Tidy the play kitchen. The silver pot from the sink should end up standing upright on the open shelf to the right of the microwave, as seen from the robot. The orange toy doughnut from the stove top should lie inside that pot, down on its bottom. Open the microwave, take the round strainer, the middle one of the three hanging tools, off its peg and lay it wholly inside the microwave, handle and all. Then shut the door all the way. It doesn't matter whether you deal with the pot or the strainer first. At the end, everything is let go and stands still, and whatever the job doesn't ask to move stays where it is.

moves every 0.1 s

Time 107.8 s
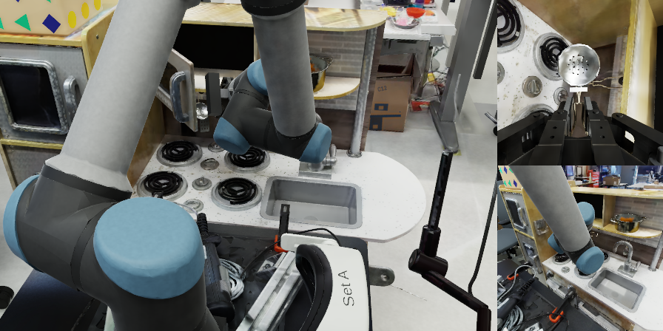C535 R477649519461562568493424565012

R496478501503501506490
R496478501503501505490
R496477501504501505490
R496476502504501505490
R496476502504502506490
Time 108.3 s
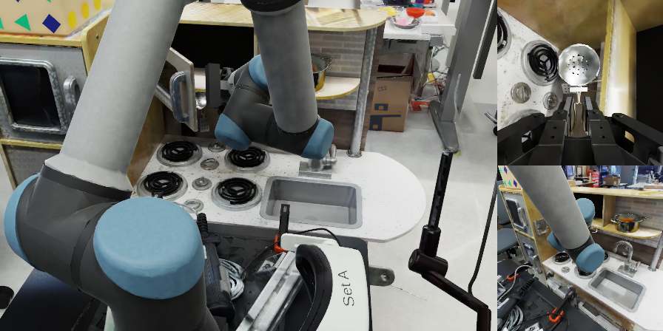C535 R475642520459557571497421562012

R496476502504502506490
R496476502504502506490
R496477505503502505490
R496479509503502503490
R496480512502502502490
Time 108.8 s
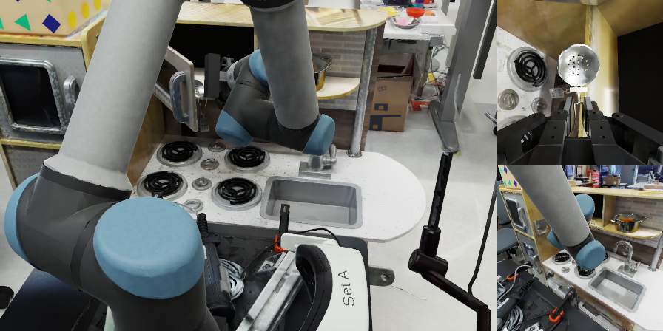C535 R474635521457552574503419559012

R497484511
R498488515501502500490
R498492518500502498490
R499494521500502497490
R499496523499503496490
